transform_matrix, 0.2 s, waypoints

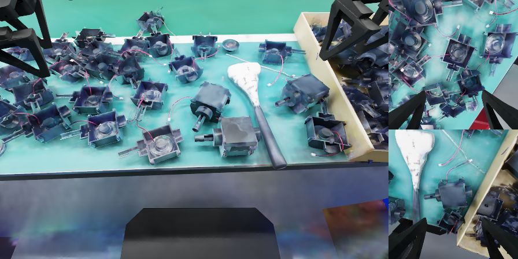R 476 -224 139, 6 9 -99, 30 -95 -6, 75. L 470 277 130, 0 -1 -100, -94 -34 0, 76. Base. Camera 219 27 316, 51 -1 -86, 0 -100 0
right matrix: 0.952 0.302 0.058 0.476 0.296 -0.951 0.086 -0.224 0.081 -0.065 -0.995 0.139; gripper: 0.075
left matrix: 0.340 -0.940 0.004 0.470 -0.940 -0.340 -0.008 0.277 0.009 -0.001 -1.000 0.130; gripper: 0.076
base: 0.000 0.000 0.000

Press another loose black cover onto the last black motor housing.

right matrix: 0.985 0.163 0.056 0.487 0.159 -0.985 0.066 -0.243 0.066 -0.056 -0.996 0.139; gripper: 0.076
left matrix: 0.340 -0.940 0.003 0.470 -0.940 -0.340 -0.008 0.277 0.009 -0.001 -1.000 0.130
